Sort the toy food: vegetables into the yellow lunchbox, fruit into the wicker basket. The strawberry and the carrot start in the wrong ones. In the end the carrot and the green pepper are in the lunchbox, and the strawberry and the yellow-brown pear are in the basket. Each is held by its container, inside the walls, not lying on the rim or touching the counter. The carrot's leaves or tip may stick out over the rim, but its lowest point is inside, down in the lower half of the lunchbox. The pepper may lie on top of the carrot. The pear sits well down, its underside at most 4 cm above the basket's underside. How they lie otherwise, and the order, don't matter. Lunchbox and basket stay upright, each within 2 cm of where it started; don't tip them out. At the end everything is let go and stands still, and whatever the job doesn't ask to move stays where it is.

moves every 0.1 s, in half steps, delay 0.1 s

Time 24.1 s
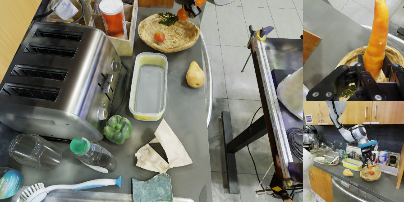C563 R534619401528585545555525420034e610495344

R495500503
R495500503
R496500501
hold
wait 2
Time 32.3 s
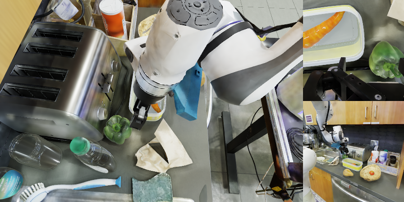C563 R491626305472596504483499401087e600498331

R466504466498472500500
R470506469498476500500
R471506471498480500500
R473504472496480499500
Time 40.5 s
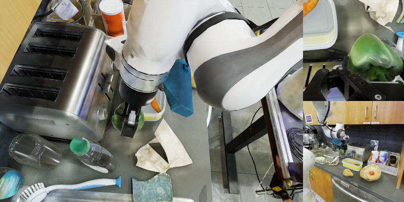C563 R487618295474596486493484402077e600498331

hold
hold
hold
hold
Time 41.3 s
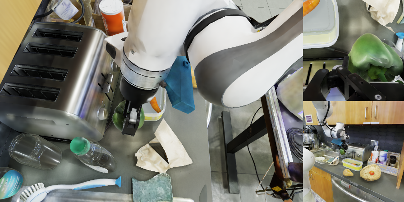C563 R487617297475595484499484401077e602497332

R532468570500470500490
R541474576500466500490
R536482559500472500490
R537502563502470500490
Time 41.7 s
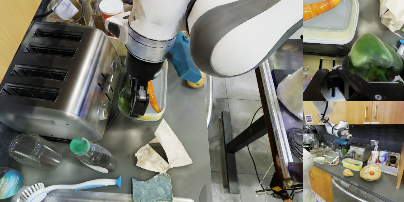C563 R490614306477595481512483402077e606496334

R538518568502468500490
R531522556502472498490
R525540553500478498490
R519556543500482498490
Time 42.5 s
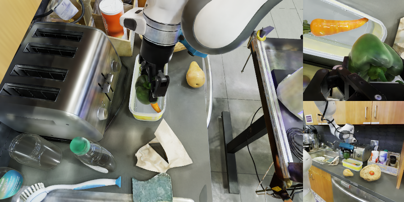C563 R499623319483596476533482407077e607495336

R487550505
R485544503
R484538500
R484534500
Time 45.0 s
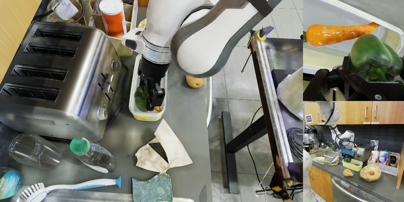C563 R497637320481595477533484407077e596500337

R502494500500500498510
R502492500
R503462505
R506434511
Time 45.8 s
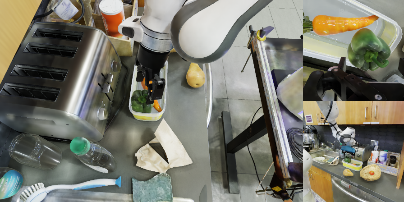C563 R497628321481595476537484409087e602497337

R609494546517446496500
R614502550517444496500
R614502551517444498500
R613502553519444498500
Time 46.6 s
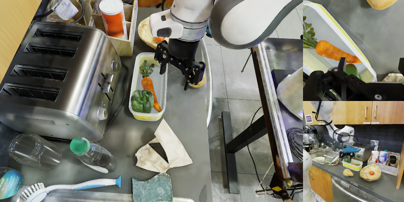C563 R520629332493598482578494437087e617493337

R594502568517446498500
R584502563517452498500
R574500557515458497500
R555496541511472498500
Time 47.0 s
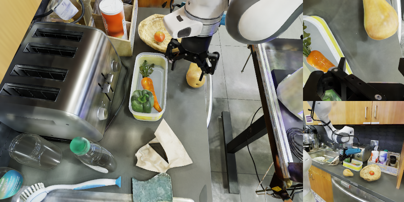C563 R530631339497599487591497458087e623492337

R547496537509476498500
R541496536509478498500
R541496538509478498500
R539496537509482498500
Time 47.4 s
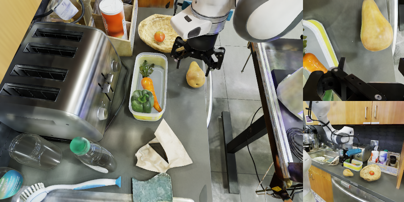C563 R535631343498599490595499469087e626492337

R537496535509482498500
R536496532509484498500
R534496532509484498500
R532496532509486498500
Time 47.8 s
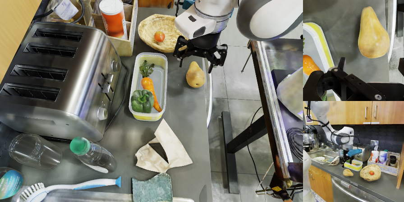C563 R537632345499600491597499475087e627492337

R529494527506488499500
R525494524506492499500
R522494521506494499500
R520494519506496499500
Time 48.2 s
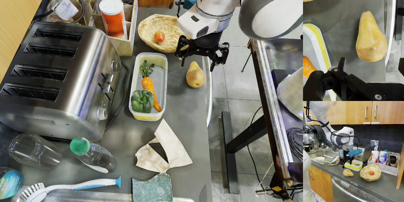C563 R538632347499600492598499478087e628491338

R519494518504496499500
R519494518504496499500
R517494516
R512494509
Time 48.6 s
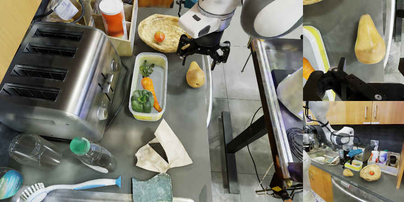C563 R539632348499600493598499479087e629491337

R508496502
R502498498
hold
hold
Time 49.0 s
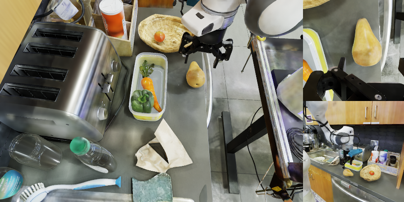C563 R541631349500600494598499480087e631491337

hold
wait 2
R497532497
R497562495
R495576495
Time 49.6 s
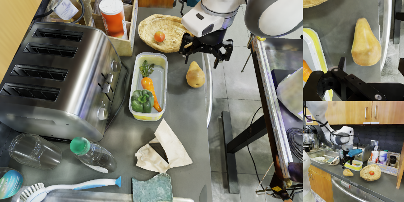C563 R541632349500600494598499480087e630492337

R493594494
R490604492
R488594491
R488570489
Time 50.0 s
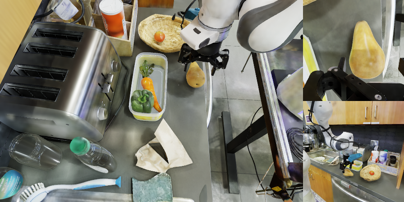C563 R542643349501600495598498481087e620492339

R488544489
R484520490
R482506490
R480502489499502506460
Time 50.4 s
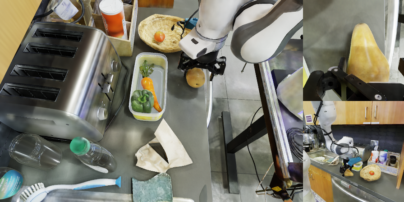C563 R543649349502600495598497481087e612494340

R482502490499502504460
R488504491499502504460
R493506496500502502460
R496506499500502500460
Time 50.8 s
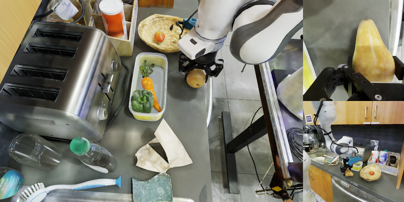C563 R541649348500600494598499481064e611494340

R502508502500500500460
R502508502500500498460
R503508503500500498460
R503508503
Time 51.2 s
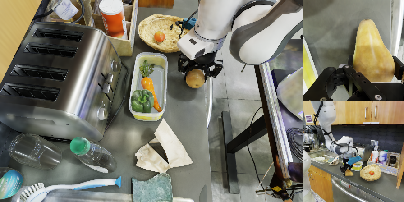C563 R540649347500600494598499480063e611494340

R503508503
R503508503
R503508503
R503490505
R503472507
R504432511
R505394513
R507360516
R512340519
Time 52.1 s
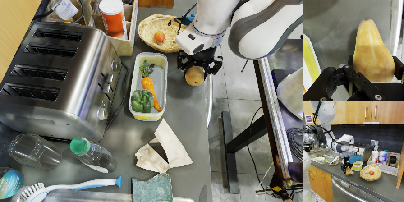C563 R539641348500600493598498480063e618493339

R519372518
R522414519
R525454518
R527480518507500497490
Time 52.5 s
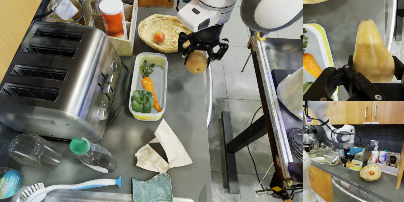C563 R537627348498600492598500481063e631491337

R527490518505500495490
R527490518505500495490
R521488517505502497490
R514488511
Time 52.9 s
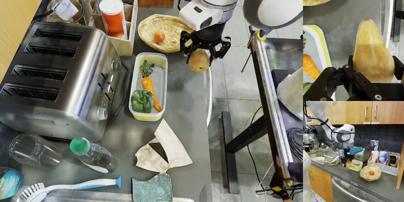C563 R539627349500600493598499481063e633491337

R507490506
R504494501
hold
hold
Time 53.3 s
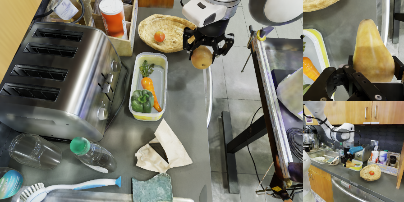C563 R541625351500600494598499480063e636492337

R497504497
R497504497
R496504499
R496504499
R496504499
R496504499
R496504499
R496502501
R496500501
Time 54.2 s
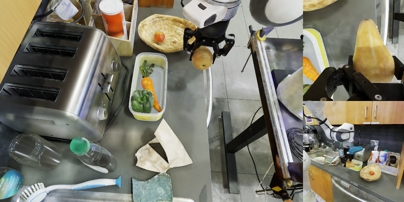C563 R541626350500600494598498480063e636492337

R494500501
R494498501
R494498501
R496500501
hold
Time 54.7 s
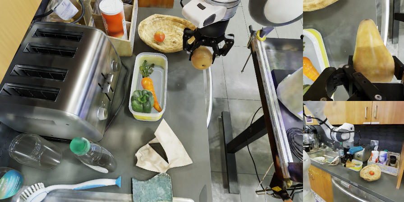C563 R541625350500600494598499480063e635492337

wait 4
R491488525500492500490
R483476551500484498490
R477466575499476496490
R485470568499476494490
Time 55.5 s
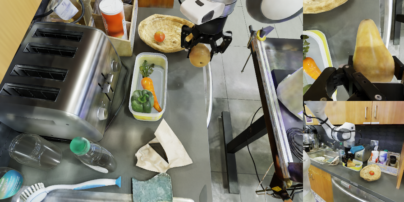C563 R539624353499600495599500483063e635491337

R483476576497474493490
R482484580498470491490
R481486588498466489490
R486492573498472489490
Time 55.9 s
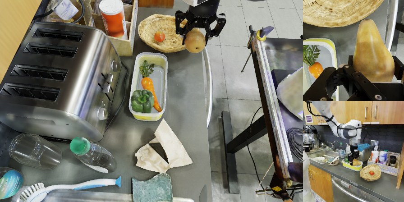C563 R535620364500600495600499493063e631491339

R484506572498470489490
R484520574498468489490
R482530584498464489490
R487526569498472491490
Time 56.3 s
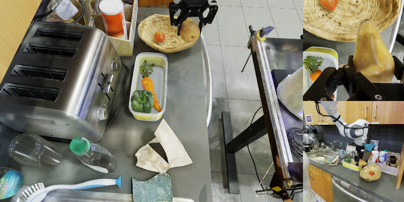C563 R531621376503600495600497508063e623492343

R487536571498472491490
R485546568498470491490
R482554574498468491490
R483546560497474493490
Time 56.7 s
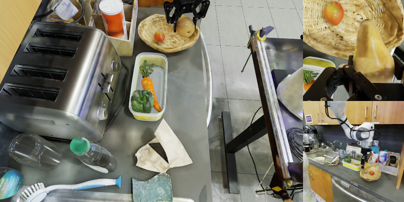C563 R529626385507600495598494518063e615494346

R483558548497480495490
R486562534498486498490
R489564524498488498490
R492554517496490499490
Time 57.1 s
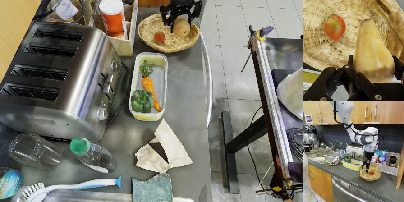C563 R527635392510599496596491527063e604497349

R494546511496494499490
R495536505496496501490
R495530503
R496524499495496503490
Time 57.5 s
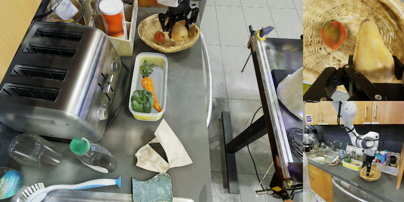C563 R527641394511599496595490528063e599500351

R498522500495496503490
R498520500
R498520498
R498518498
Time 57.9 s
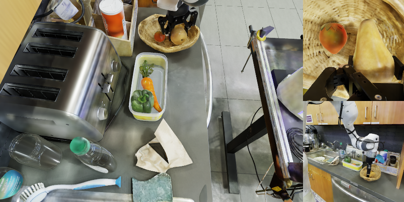C563 R527644394511599496595491528063e596501352

R498512498
R499508496
R497502495
R497500495
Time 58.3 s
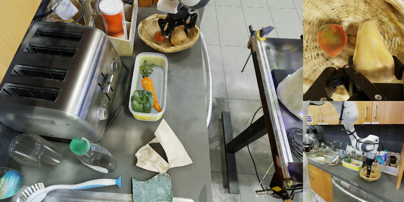C563 R527646394511599496595491528063e595502352

R497500495
R499500496
hold
hold
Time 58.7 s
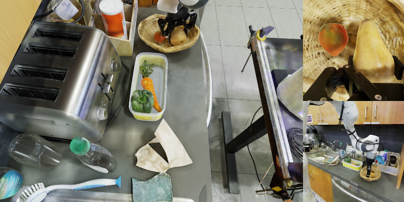C563 R527646394510599495595492529063e595502352

hold
R500500500500500500514
R500498500500500500514
R500496500500500500514
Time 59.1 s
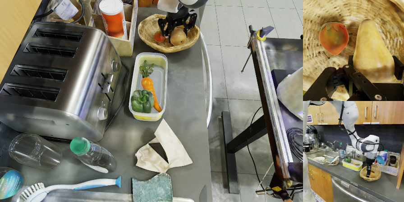C563 R527646394510599495595492530066e595502352

R500492500500500500507
R498468502
R495444503
R498422500
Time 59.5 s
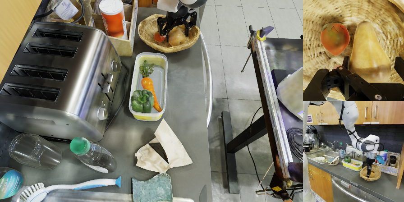C563 R526645394509599495595493530077e596501352

R505406497
R512392490
R520382484
R528374475503500495510
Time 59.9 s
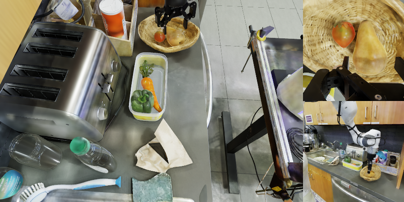C563 R523633393507599493595495531077e603498350

R534370468504502493510
R531404472506502493508
R527438479506504493500
R525472489506504493500
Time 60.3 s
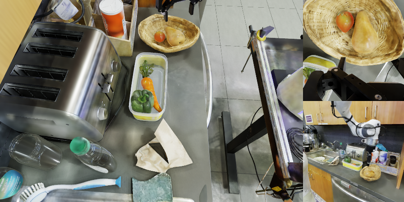C563 R524619390507599492595496532087e612495347

R524492493506504493500
R524500495506504491500
R521498496506504491500
R517496496505504495500
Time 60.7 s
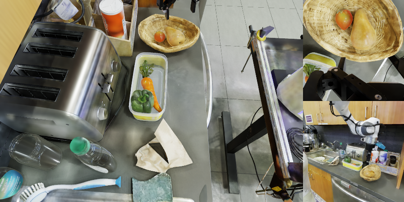C563 R526617390508599493595494531087e614494346

R511494496
R509492498
R506494501
R503496503
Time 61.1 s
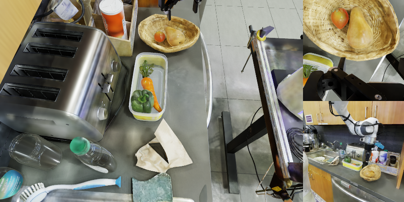C563 R527616389510599495595492530087e615494346

hold
hold
hold
R496502499
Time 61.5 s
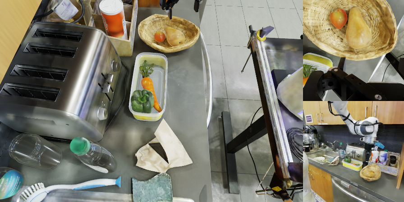C563 R528616389510599495595492529087e616493346

hold
hold
hold
hold
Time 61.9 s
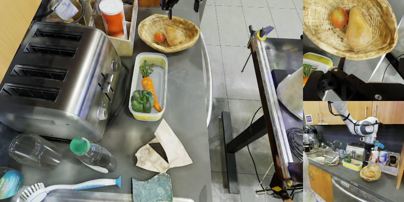C563 R528616389510599495595492529087e616493346

hold
hold
hold
hold
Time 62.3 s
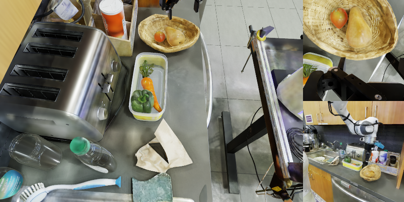C563 R528616389510599495595492529087e616493346

hold
hold
hold
hold
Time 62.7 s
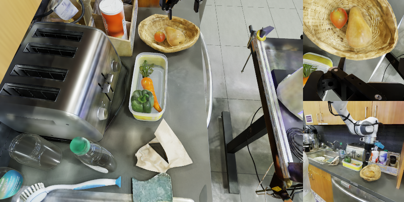C563 R528616389510599495595492529087e616493346

done
